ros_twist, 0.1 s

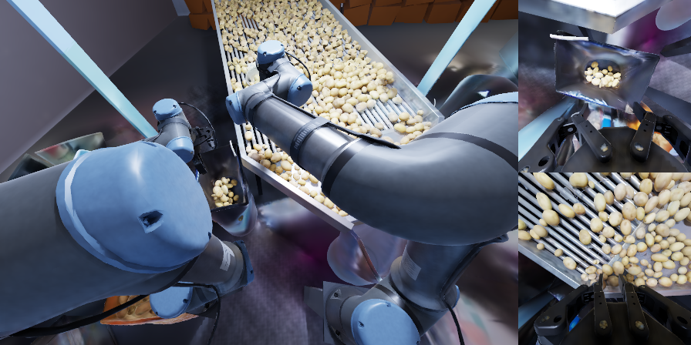R 608 64 175, 4 -1 -100, -54 -84 -1, 33. L 441 355 94, -1 -1 -100, -82 -57 1, 87. Camera 68 0 755, 48 13 -87, 15 -99 -7

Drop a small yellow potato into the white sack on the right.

right_twist: {linear: {x: 0.061, y: 0.097, z: -0.112}, angular: {x: 0.02, y: 0.12, z: -0.13}}
right_gripper: {position: 0.033}
left_twist: {linear: {x: 0.000, y: 0.000, z: 0.000}, angular: {x: 0.02, y: -0.02, z: 0.00}}
left_gripper: {position: 0.088}
